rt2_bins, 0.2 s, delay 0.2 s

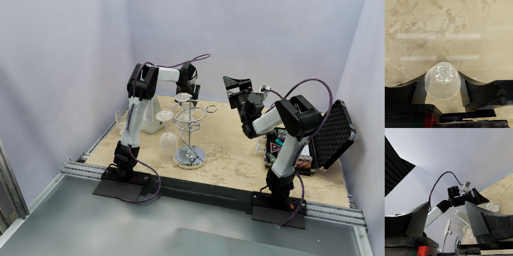R 327 -55 313, 87 35 36, 43 -16 -89, 88. L 504 165 100, 63 -5 -78, -3 -100 4, 66. Camera -829 -173 859, 81 19 -55, 23 -97 0

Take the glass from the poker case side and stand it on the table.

0 128 128 128 128 128 128 0 128 128 128 128 128 128 100
